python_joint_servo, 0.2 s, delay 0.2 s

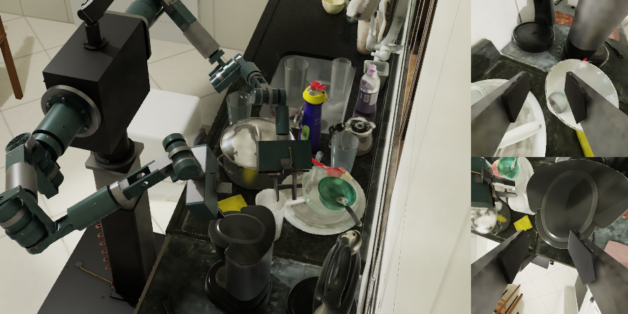R joints 25 36 3 -87 111 92 25, 520 -371 331, 23 31 -92, 25 -94 -25, 46. L joints -141 -103 146 -70 -45 59 6, 638 -130 145, 25 -73 -64, -92 -38 8, 41. Torso joints 157. Base. Head 0 52. Camera 848 -1367 1510, -20 69 -70, 96 28 0
right.servo_j([0.439, 0.623, 0.046, -1.520, 1.935, 1.606, 0.435])
right.gripper.move(0.046)
left.servo_j([-2.465, -1.802, 2.540, -1.213, -0.793, 1.021, 0.099])
left.gripper.move(0.041)
torso.move(0.157)
base.move(0.000, 0.000, 0.000)
head.move(0.001, 0.908)

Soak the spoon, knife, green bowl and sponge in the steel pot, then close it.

right.gripper.move(0.045)
left.servo_j([-2.465, -1.816, 2.549, -1.175, -0.789, 0.992, 0.106])
left.gripper.move(0.040)
base.move(0.000, 0.000, 0.001)
head.move(0.000, 0.906)
